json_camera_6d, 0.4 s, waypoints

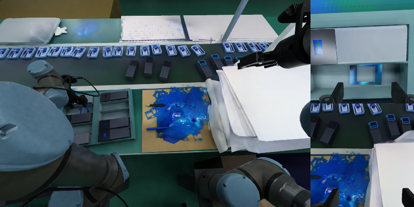R 326 -127 438, -4 -3 100, 100 -6 4, 88. L -446 18 759, -2 48 88, 99 -10 7, 70. Camera 750, 1 -47 -88
{"right": {"position": [0.326, -0.127, 0.438], "rotation": [-0.058, -0.998, -0.029, 0.998, -0.060, 0.036], "gripper": 0.088}, "left": {"position": [-0.446, 0.018, 0.759], "rotation": [-0.121, -0.874, 0.471, 0.993, -0.099, 0.070], "gripper": 0.070}}

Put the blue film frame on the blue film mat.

{"right": {"position": [0.326, -0.127, 0.438], "rotation": [-0.059, -0.998, -0.029, 0.998, -0.060, 0.035], "gripper": 0.088}, "left": {"position": [-0.448, 0.045, 0.809], "rotation": [-0.096, -0.876, 0.473, 0.995, -0.077, 0.059], "gripper": 0.070}}
